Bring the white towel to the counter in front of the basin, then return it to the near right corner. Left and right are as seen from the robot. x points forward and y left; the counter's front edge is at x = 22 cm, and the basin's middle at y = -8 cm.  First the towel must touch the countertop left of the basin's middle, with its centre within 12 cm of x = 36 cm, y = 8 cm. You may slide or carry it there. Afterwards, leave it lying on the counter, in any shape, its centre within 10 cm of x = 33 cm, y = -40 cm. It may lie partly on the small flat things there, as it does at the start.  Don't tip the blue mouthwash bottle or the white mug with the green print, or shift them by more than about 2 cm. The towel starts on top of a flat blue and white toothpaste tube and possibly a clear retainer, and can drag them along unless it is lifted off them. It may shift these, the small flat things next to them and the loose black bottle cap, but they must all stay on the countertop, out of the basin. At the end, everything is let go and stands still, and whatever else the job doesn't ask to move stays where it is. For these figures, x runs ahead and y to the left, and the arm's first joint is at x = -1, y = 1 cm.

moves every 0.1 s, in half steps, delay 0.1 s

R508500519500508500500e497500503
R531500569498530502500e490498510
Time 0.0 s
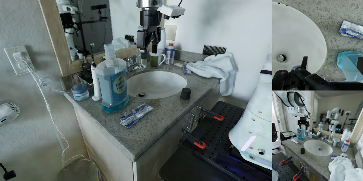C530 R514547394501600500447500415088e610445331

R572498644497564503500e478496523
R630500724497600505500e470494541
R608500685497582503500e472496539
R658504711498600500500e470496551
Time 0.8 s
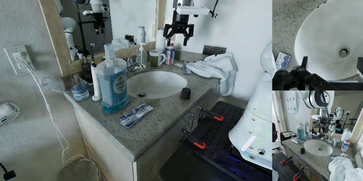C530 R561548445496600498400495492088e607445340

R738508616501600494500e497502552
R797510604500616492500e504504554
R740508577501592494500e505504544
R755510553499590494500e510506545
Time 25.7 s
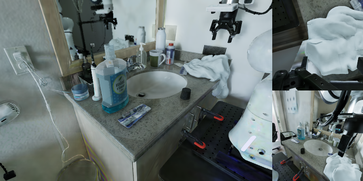C530 R615546452499600500454500589088e609445337

R505502503
R504502501
hold
hold
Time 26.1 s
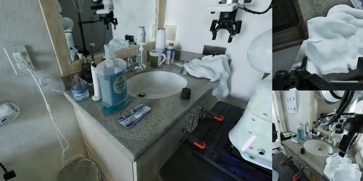C530 R616546452500600499454501589088e609445338

hold
hold
hold
hold
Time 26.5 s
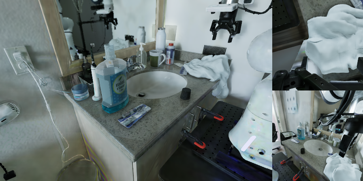C530 R616546453500600499454501589088e609445338

hold
hold
hold
hold
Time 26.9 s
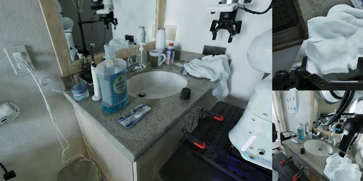C530 R616546453500600499454501589088e609445338

hold
hold
hold
hold
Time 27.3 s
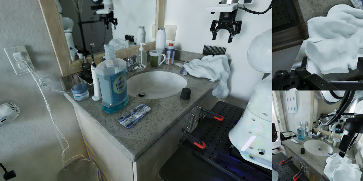C530 R616546453500600499454501589088e609445338

done
